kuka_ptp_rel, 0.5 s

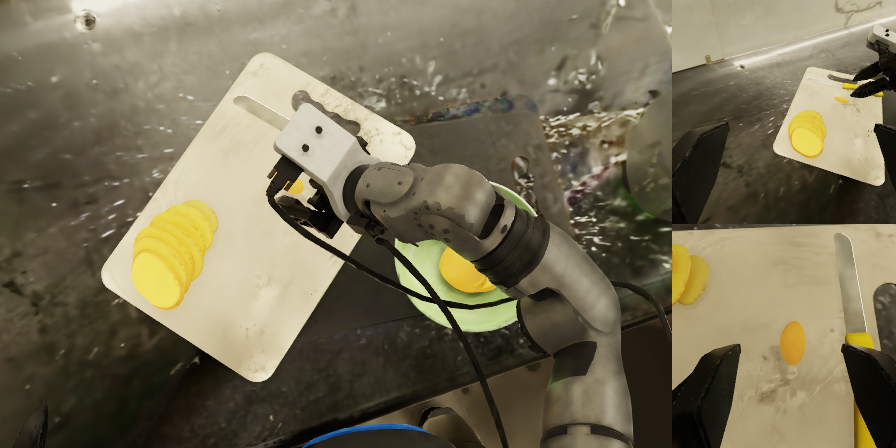R joints -76 -28 33 8 73 71 -11, 355 26 55, 43 53 -73, 75 -66 -4, 57. L joints 46 65 117 -22 -89 74 -41, 163 271 235, 87 -39 -30, -39 -92 5, 82. Camera 102 24 842, 25 -3 -97, -13 -99 0

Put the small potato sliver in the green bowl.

R: PTP_REL {A1 -1.54, A2 4.46, A3 0.99, A4 4.43, A5 -0.38, A6 0.44, A7 -3.39}
R: GRIP(57.6)
